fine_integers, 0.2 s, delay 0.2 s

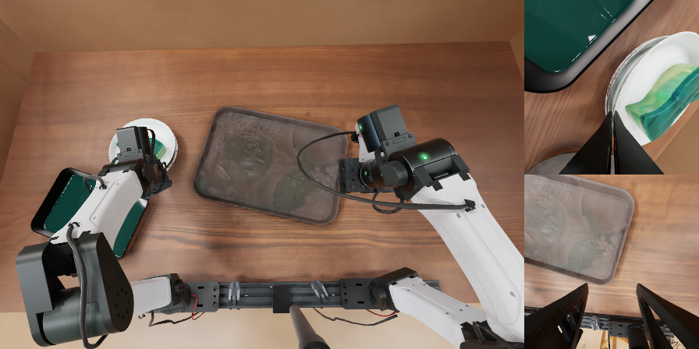R 248 -167 178, 23 7 -97, 3 -100 -7, 64. L 313 326 50, 32 19 -93, 81 45 37, 3. Camera 61 32 794, 31 1 -95, -2 -100 -1
24762,-16745,17832,-30517,-314,-3520,6382,31314,32641,4996,14735,25147,4964,286

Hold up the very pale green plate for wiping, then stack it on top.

24761,-16745,17843,-30521,-315,-3510,6422,31338,32675,5002,14727,25146,4988,1874
